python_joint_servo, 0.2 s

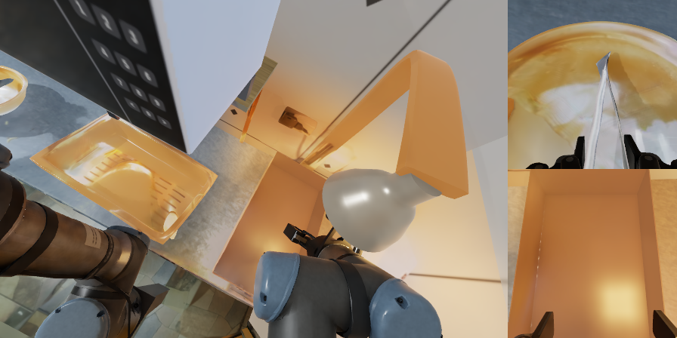R joints 16 -98 108 -108 -62 -71, 378 -675 301, 49 2 -87, -1 -100 -3, 87. L joints -24 -84 -139 -37 68 64, 369 559 95, 40 -1 -92, -1 -100 1, 39. Camera 176 -459 772, 56 -1 -83, 39 -88 27
right.servo_j([0.277, -1.702, 1.880, -1.880, -1.078, -1.248])
right.gripper.move(0.087)
left.servo_j([-0.413, -1.472, -2.427, -0.652, 1.188, 1.119])
left.gripper.move(0.039)

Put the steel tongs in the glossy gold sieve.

left.servo_j([-0.408, -1.522, -2.456, -0.574, 1.185, 1.124])
left.gripper.move(0.000)
